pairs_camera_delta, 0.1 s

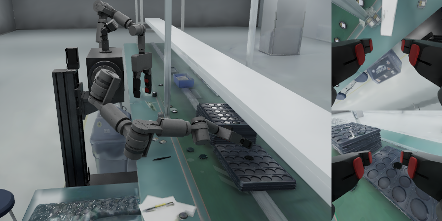R 393 165 1691, 58 27 77, 72 29 -63, 106. L -165 -121 2263, -1 94 34, -60 27 -76, 106. Camera 879, 0 -94 -34

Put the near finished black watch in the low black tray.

R: position x=-14 y=-2 z=+16 rotation rx=-0.1 ry=-2.2 rz=-1.3 grip=-1 | L: grip=-1
